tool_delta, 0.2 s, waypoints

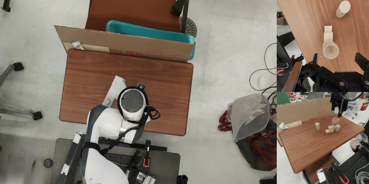R -17 1195 16, 1 100 2, 42 -2 91, 88. Camera 1333, 0 100 5, 100 0 0

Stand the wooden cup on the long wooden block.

R489467449502500501500
